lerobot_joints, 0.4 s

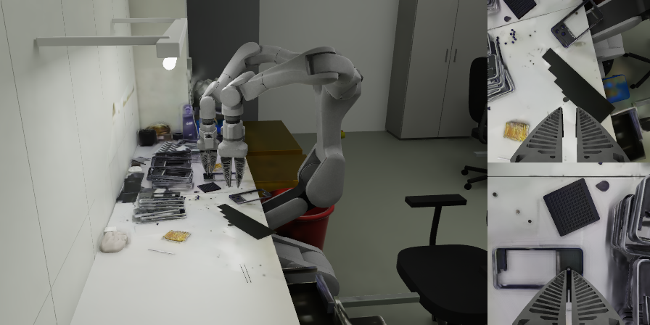R joints 25 -42 -134 -102 43 -41 44, 492 -221 30, 0 0 -100, 100 2 0, 5. L joints -56 63 148 -125 -28 31 -64, 410 261 169, -1 -5 -100, -97 24 0, 24. Camera 526 1787 808, -9 -93 -34, -100 10 0
{"right_j1.pos": 25.0, "right_j2.pos": -41.9, "right_j3.pos": -134.4, "right_j4.pos": -102.3, "right_j5.pos": 43.3, "right_j6.pos": -40.8, "right_j7.pos": 43.8, "right_grip.pos": 4, "left_j1.pos": -55.7, "left_j2.pos": 63.0, "left_j3.pos": 147.7, "left_j4.pos": -124.8, "left_j5.pos": -28.4, "left_j6.pos": 30.8, "left_j7.pos": -64.0, "left_grip.pos": 20}

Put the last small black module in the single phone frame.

{"right_j1.pos": 23.9, "right_j2.pos": -41.5, "right_j3.pos": -134.4, "right_j4.pos": -101.6, "right_j5.pos": 43.3, "right_j6.pos": -40.5, "right_j7.pos": 43.1, "right_grip.pos": 1, "left_j1.pos": -55.7, "left_j2.pos": 63.0, "left_j3.pos": 147.7, "left_j4.pos": -124.8, "left_j5.pos": -28.4, "left_j6.pos": 30.8, "left_j7.pos": -64.0, "left_grip.pos": 21}
